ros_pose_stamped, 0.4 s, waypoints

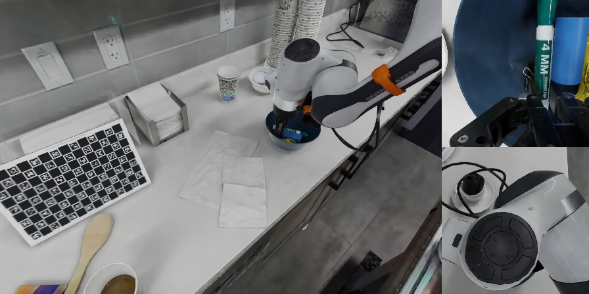R 588 71 27, 17 -27 -95, -49 81 -32, 16. Camera 261 606 576, 52 -43 -74, -63 -78 1
pose: {position: {x: 0.5878, y: 0.0710, z: 0.0266}, orientation: {x: -0.268, y: 0.949, z: -0.157, w: 0.047}}
gripper: {position: 0.0164}

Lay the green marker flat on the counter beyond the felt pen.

pose: {position: {x: 0.5877, y: 0.0708, z: 0.1110}, orientation: {x: -0.269, y: 0.949, z: -0.158, w: 0.044}}
gripper: {position: 0.0004}
